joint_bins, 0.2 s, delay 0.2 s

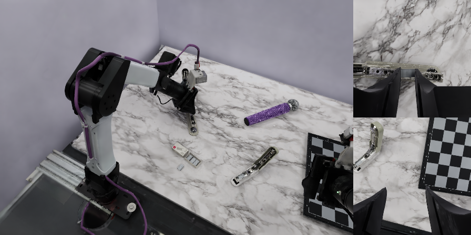R joints 25 50 49 -42 8 7, 234 -209 195, 71 20 -68, 27 -96 1, 59. L joints 0 106 63 -11 42 29, 408 206 65, 42 -66 -62, -73 -65 20, 21. Camera -111 -6 726, 54 29 -79, 47 -88 -1

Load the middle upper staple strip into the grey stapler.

128 128 128 128 128 128 181 128 128 128 128 128 128 44
